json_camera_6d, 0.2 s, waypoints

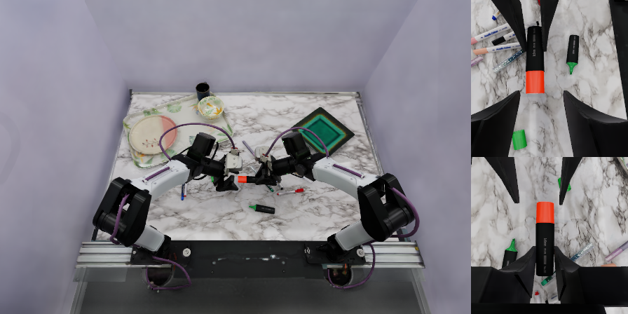R 82 79 951, -86 26 43, 0 -86 52, 26. L 3 82 940, 86 27 42, -2 86 -51, 61. Camera 966, 1 -50 -87
{"right": {"position": [0.082, 0.079, 0.951], "rotation": [-0.506, -0.445, -0.739, -0.001, -0.856, 0.517], "gripper": 0.026}, "left": {"position": [0.003, 0.082, 0.940], "rotation": [0.503, -0.433, -0.748, -0.019, 0.860, -0.510], "gripper": 0.061}}

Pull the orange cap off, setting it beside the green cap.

{"right": {"position": [0.082, 0.079, 0.951], "rotation": [-0.506, -0.445, -0.739, -0.001, -0.856, 0.517], "gripper": 0.000}, "left": {"position": [0.013, 0.076, 0.947], "rotation": [0.517, -0.440, -0.734, 0.008, 0.860, -0.510], "gripper": 0.062}}
